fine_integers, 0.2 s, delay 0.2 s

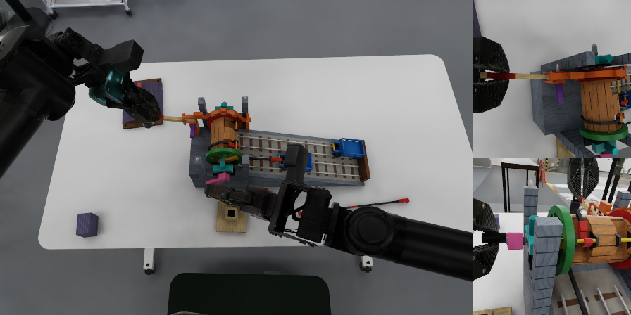R 356 83 159, 33 80 -51, -3 -53 -85, 13. L 542 222 182, -3 -46 -89, -100 8 0, 7. Camera 146 -4 860, 39 4 -92, 2 -100 -4
35600,8255,15917,-21137,2257,-3361,1329,54194,22175,18185,18715,-20248,4596,726

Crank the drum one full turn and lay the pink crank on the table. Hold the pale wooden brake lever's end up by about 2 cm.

36126,8880,17772,-20722,2035,-3603,0,54226,22332,17434,18529,-19796,5021,0
